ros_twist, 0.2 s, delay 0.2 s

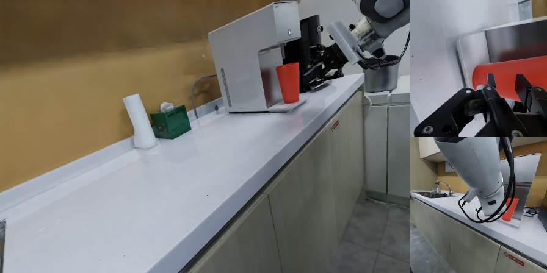R 503 -346 120, 86 2 -50, 50 -23 84, 27. Camera 188 443 241, 74 -60 -30, -67 -70 -25

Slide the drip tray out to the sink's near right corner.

twist: {linear: {x: 0.026, y: 0.013, z: -0.089}, angular: {x: -0.18, y: 0.07, z: 0.08}}
gripper: {position: 0.027}
